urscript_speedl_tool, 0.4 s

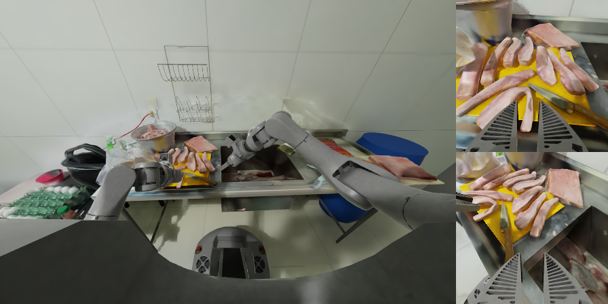R -17 481 554, -46 80 39, 60 -5 80, 41. L -280 520 512, -12 71 70, 99 0 17, 39. Base. Camera 607, 0 57 82, 100 -1 0

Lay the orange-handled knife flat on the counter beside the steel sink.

speedl(in_tool([0.037, -0.099, 0.063, 0.23, -0.14, -0.24]), a=5) # right
rq_move(165) # right
speedl(in_tool([0.000, 0.000, -0.002, 0.01, 0.01, 0.00]), a=5) # left
rq_move(169) # left
set_base([0.000, 0.000, 0.000])
